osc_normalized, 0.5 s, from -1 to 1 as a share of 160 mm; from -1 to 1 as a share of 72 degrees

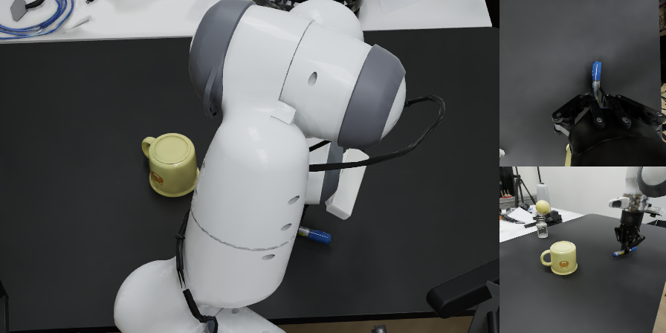R 393 -135 25, -3 1 -100, -93 38 3, 17. Camera -409 -29 1241, 61 -2 -79, -3 -100 0

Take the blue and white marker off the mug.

[0.000, 0.002, 0.002, -0.002, 0.004, -0.001, -0.07]
